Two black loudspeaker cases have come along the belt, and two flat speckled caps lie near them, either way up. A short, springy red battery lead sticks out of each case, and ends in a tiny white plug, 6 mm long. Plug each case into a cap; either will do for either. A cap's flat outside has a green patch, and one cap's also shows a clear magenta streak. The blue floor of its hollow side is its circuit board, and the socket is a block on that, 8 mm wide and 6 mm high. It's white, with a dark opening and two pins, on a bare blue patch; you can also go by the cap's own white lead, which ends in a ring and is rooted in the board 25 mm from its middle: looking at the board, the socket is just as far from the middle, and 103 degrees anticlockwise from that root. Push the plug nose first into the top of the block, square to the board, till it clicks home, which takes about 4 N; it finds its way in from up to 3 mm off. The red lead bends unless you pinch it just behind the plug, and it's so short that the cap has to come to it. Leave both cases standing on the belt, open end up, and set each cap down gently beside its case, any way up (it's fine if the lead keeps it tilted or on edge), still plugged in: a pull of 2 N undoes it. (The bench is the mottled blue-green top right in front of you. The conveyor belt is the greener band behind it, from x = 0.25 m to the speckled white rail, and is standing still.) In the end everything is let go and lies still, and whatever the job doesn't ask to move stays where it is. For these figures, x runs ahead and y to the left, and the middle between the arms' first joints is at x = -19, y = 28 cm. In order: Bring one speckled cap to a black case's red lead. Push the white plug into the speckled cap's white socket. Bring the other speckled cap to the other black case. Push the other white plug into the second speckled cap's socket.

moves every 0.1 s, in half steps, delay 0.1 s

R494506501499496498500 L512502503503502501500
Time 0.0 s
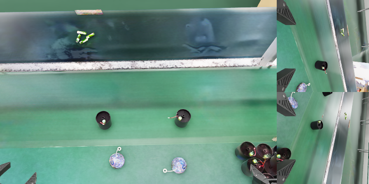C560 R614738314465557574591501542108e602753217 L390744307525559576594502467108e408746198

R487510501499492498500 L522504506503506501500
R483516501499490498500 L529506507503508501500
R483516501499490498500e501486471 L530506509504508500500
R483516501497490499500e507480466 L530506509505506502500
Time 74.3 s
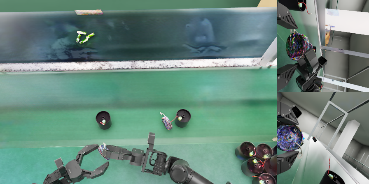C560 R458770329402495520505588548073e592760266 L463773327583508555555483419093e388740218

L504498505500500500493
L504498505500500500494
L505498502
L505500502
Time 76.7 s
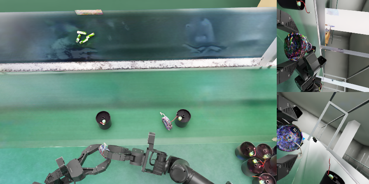C560 R458770329402495519505588548089e593760266 L465773328583507555555483418075e389740219

R531496510
R531496510
R532496508
R524498505
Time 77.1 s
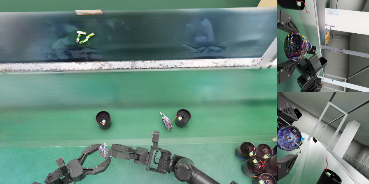C560 R464769331402495519505588548089e596758266 L465773328583507555555483418075e389740219

R512502512515502494489
R503504523529502487489
R501502528535502485480
R501504528535504485485e493500510
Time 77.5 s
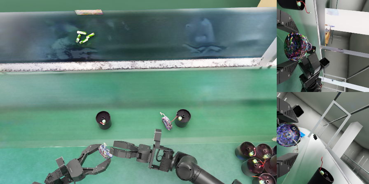C560 R465769334402499520512578562077e597757268 L464773328583507555555483418075e389740219

R501506528533502485480e492502506
R499502529532502488486
R500500530533504485480
R499500527533502485485
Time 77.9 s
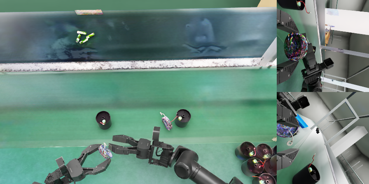C560 R465771339402504522520561577058e596757270 L464773328583507555555483418075e389740219

R498502525535502485479
R501504528535502485485
R501504526533502485479
R499504527534502487485
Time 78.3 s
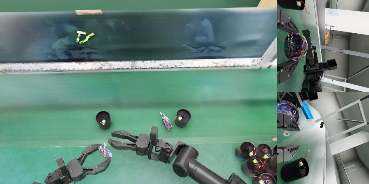C560 R465772345404510525527534590033e595756273 L464773328583507555555483418075e389740219

R498504525534502487488e489504505
R498504525533502485494
R500500524526502489500 L492504508497498508490
R500500520520502491500 L487508515494498516490
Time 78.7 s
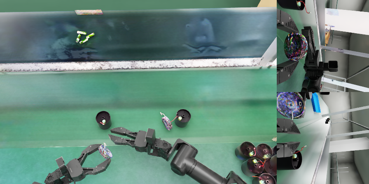C560 R465773350405513529530509595021e594755275 L464774329583510555556483419075e388739219

R500500515518502492500 L488504516494498516490
R500502511515500494500 L490504513497498512490
R500502511513500494500 L492504512497498512490
R499502512513502494500 L492506512497498512490
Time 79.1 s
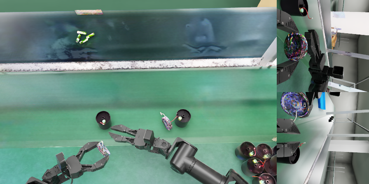C560 R465773353406515531531497595021e593755277 L461775332580521556559486421075e384735222

R498500510514502496500 L493502510496498511490
R499500507512500497500 L493504510495498509490
R501502508509500496500 L495502509497500508490
R500500509509500496500 L494502507497500508490
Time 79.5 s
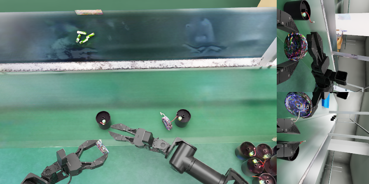C560 R465774354407515533531488594021e593755277 L460776334578528556561488422075e382731223

R499498507507502497500e494504496 L496500506499498507490
R500498504505502498500e494506496 L496502506
R500498504505500498500 L497504503498500505490
R501500506505500498500 L496504506498500505490
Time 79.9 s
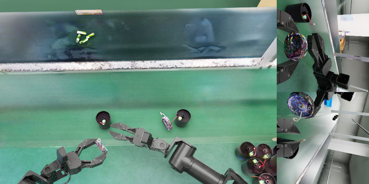C560 R465774355407516534531483593021e592755277 L459777335576531556562489422075e381730224

R501498506506500499500 L496498506500500504490
R500500504506500499500 L498500505498498505490
R500500504505500498500 L498500505
L499502503500500504490
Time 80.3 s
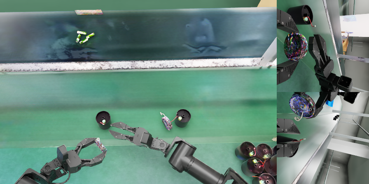C560 R465774356407515534531479593021e592755278 L458777336575535556563490423075e379728226

R500498504504502498500 L497502503
R501500502505502498500 L497500503500500504490
R498500501 L497502503
R499500503504500498500 L500500504499500503490
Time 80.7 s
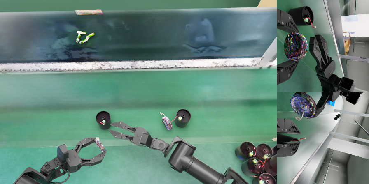C560 R465774357408516536531476592021e592755278 L457777337574537556563491423075e379727226

R500500504505500498500 L498502505497498503490
R500498504 L498500505
R500498504504500498500 L499498503500500504490
R499498503505500498500 L499500503
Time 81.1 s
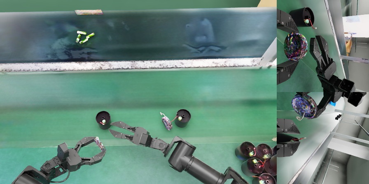C560 R465774358408516536531474591021e591755278 L456778338573539556564492423075e378726227

R501500502 L499500503e502504499
hold
hold
hold
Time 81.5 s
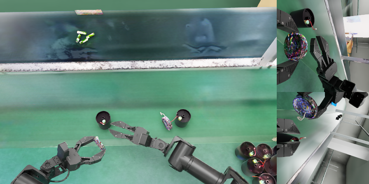C560 R465774358408516536531472591021e591754279 L456778338572540556564492424075e378726227

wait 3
R493502505
R487504506
R482500504
R485500505
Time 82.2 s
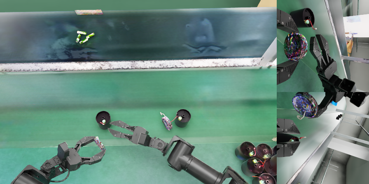C560 R463775359408516536531471591021e590755279 L456778338572540556564492423075e378727227

R487502506
R488502503
R487500501
R488500503
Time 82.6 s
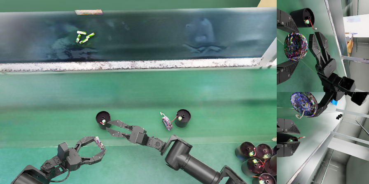C560 R461775360408516536531471591021e587755280 L456778338572540556564492423075e378727227

R490502502
R492500501
R491500500
R491500500
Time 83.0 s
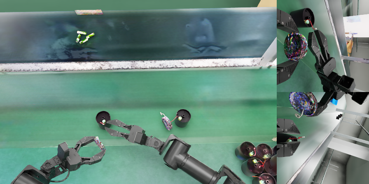C560 R460776360408516536531471591021e586755281 L456778338572540556564492423075e378727227

R491500500
R492500501
R494500501
R494500501
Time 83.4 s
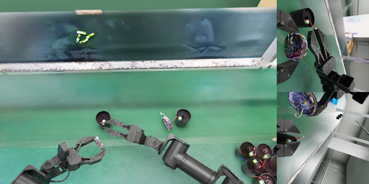C560 R459776361408516536531471591021e585755281 L456778338572540556564492423075e378727227

R494498501
R491498500
R491500500
R493500499
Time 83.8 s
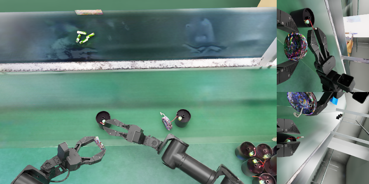C560 R458776361408516536531471591021e584755282 L456778338572540556564492423075e378727227

R496500500
R494500501
R494500501
R495498498
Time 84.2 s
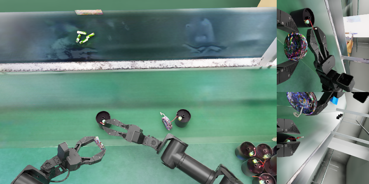C560 R457776361408516537531471591021e583756282 L456778338572540556564492423075e378727227

R497498497
R497498497
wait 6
R500500500500500500489 L497500503498498505490
R500502500500500500489 L494502507497498508490
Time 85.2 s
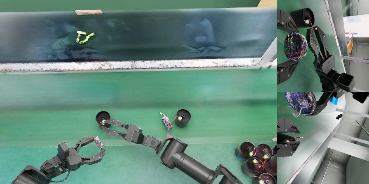C560 R457776361408516536531471591018e583756282 L456779338571542556565493424075e378726228

R500500500500500500482 L495498509497500508490
R501500502500500500487 L495502509497500508490
R501500502500500500495 L494498511499498507490
L494498511499498507490
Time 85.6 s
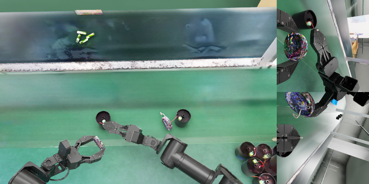C560 R456776361408516536531471591000e583756282 L455779340569547555565494424075e377724230

R500502500504500498500 L494498511497500508490
R500502500507500495500 L494496511497498508490
R500502500510498493500 L494496511499498507490
R500500500513496490500 L495498509499500507490
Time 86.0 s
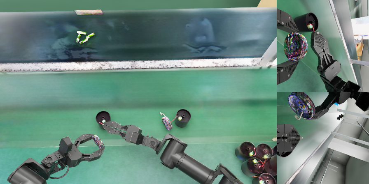C560 R456776361408517536529467590001e583755283 L454780342565552555566496425075e376721233

R502504499518494486500 L493500510497498508490
R501504497521494484500 L493500510497498508490
R501504497521494484500 L494498511499500507490
R502504499521494484500 L494498511499500507490
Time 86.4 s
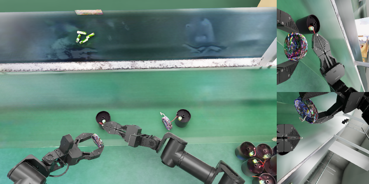C560 R456777361409521535522454586001e584753285 L452780343562556554567497426075e375719235

R502502499523494483500 L493502510497498508490
R502504499523494483500 L495502509497498508490
R499502498521494484500 L497500508497500508490
R502504499520494485500 L496502506497500508490
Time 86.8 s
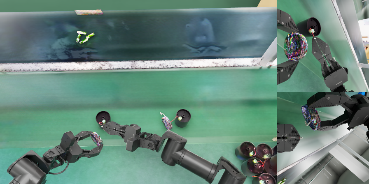C560 R456778360410527535511437577001e586751288 L451781345558562553568499426075e374716239

R502502499513496490500e500500500 L496500506
R503502501511496491500e500500500 L497500503
R500502500514496492500 L496502506498498505490
R499500498514496492500 L496502506
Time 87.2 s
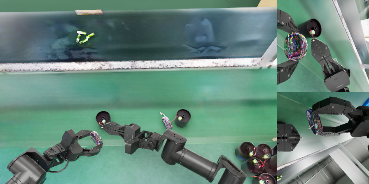C560 R456778360411530535504430571001e586750289 L450781346556564553568501427075e373714241

R501502497513498490500 L498500505500500504490e498492510
R503502501513498490500 L497502503497500503490
R502502499511496491500 L495500504497500503490
R502504499509496492500 L494500507500498504490
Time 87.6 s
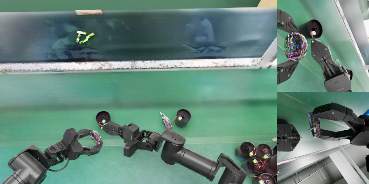C560 R455778360412532536498424565001e586749290 L450781347555566552568501427075e373711244

R502502499510498493500 L495502504
R502502499512498493500 L499502503498500505490
R502502499511496491500 L497502503e497476519
R503502501511496491500 L494500507500500504490e501498506
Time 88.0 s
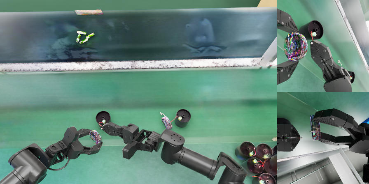C560 R455779359413535536492419558001e587748291 L449781348552568551568503427075e372708247

R503502503507498495500 L496502502
L499498503499500503490
L495502504e503524497
L500498504499500503490
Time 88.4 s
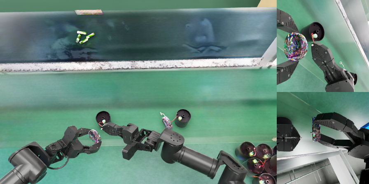C560 R455778359414535536490418556001e587747292 L448782348550570551569503427075e372708247

L498498505
L502496505
hold
hold
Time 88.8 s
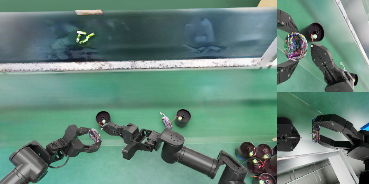C560 R456779359414536536489418556001e587747292 L448782349550571551569504427075e373712247

hold
hold
L504504505
L510506509
L513502510
